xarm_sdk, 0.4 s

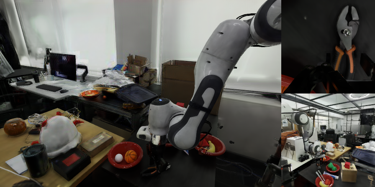R 568 225 25, 2 1 -100, -96 28 -2, 56. Camera 247 611 586, 69 -63 -35, -67 -74 0
arm.set_servo_cartesian([567.5, 225.1, 24.6, -179.1, 0.7, -106.1])
arm.set_gripper_position(536)

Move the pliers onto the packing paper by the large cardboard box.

arm.set_servo_cartesian([570.3, 231.0, 16.9, -180.2, 0.5, -107.8])
arm.set_gripper_position(539)
